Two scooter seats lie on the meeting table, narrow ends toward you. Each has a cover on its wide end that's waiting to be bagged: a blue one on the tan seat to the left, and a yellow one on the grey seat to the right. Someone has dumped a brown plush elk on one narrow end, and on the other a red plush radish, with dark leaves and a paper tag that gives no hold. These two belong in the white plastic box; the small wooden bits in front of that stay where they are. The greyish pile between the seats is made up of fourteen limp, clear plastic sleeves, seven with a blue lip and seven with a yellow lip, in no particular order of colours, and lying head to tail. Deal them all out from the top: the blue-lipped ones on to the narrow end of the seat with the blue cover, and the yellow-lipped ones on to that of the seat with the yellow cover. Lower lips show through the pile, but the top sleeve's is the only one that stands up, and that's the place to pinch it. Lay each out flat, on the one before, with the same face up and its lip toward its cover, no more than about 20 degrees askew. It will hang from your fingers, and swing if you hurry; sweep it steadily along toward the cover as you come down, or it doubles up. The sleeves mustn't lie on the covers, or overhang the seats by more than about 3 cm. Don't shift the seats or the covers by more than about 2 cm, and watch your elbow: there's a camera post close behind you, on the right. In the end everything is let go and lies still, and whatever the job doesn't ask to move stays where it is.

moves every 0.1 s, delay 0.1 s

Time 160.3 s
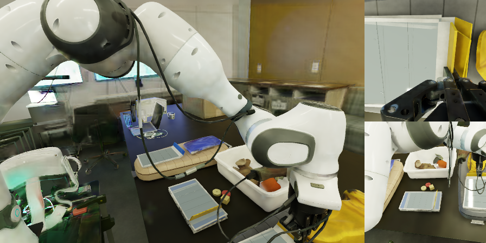C518 R567609336500600500594500535004e463485341

R498498500500500500520
R498486500500500500519
R498475499500500500509
R493465502500493500522
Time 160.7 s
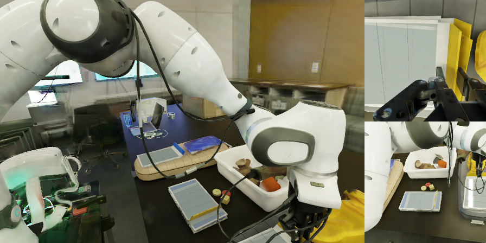C518 R568608337500600500594500535023e463484342

R487459505500485501522
R475469512499478501521
R465481517498475500511
R458496522498473500500
